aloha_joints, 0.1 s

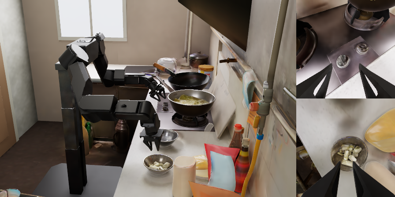R joints -45 49 25 -56 2 87 29, 462 -476 106, 15 10 -98, 97 -22 13, 30. L joints 6 -37 1 81 36 -36 -44, 445 356 55, 62 -36 -70, -50 -87 0, 68. Camera 567 -1764 830, -10 93 -34, 99 11 0
[0.108, -0.644, 0.015, 1.417, 0.636, -0.628, -0.761, 0.68, -0.786, 0.857, 0.428, -0.980, 0.037, 1.527, 0.509, 0.30]

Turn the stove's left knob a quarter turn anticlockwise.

[0.108, -0.645, 0.014, 1.417, 0.637, -0.628, -0.761, 0.68, -0.778, 0.886, 0.561, -1.003, 0.199, 1.392, 0.290, 0.30]
